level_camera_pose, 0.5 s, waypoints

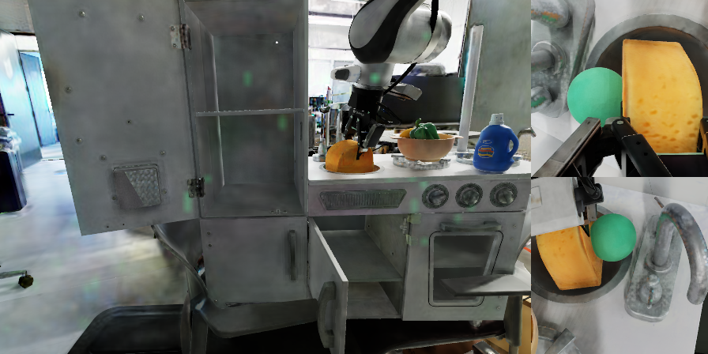R 220 118 687, -10 96 25, 33 27 -91, 45. Camera 425, -1 25 97, 100 4 0
R555530422490596525533527409045

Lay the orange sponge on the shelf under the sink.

R556525418490597524533526409005
